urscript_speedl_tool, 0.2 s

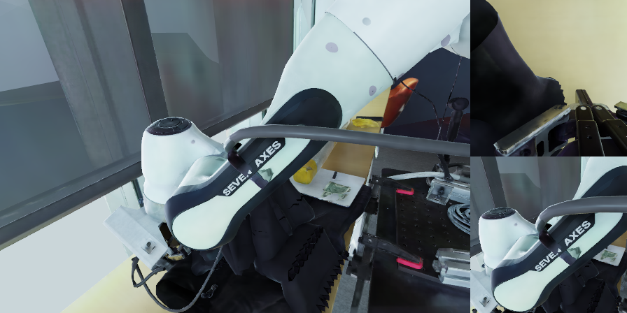R -192 421 389, -24 96 14, -80 -28 54, 0. Camera 444, -4 41 91, 100 9 0

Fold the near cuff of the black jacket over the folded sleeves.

speedl(in_tool([0.001, -0.013, -0.004, 0.00, -0.03, -0.01]), a=5)
rq_move(254)
